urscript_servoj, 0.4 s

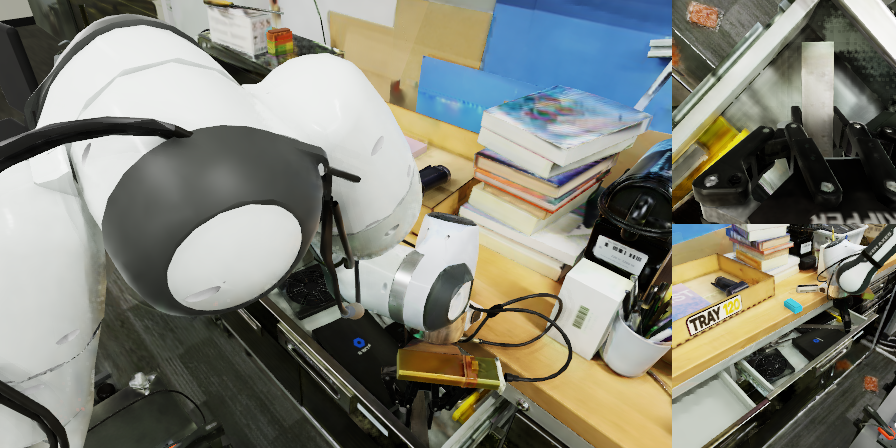R joints -31 21 23 -130 -28 133 -31, 458 -99 -130, -25 -18 -95, -69 72 5, 27. Camera 85 -325 573, 53 60 -60, 75 -66 0
servoj([-0.5358, 0.3599, 0.3942, -2.2648, -0.4884, 2.3183, -0.5475])
rq_move(174)

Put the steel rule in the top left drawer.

servoj([-0.5450, 0.2719, 0.4379, -2.3399, -0.5526, 2.3486, -0.7374])
rq_move(255)
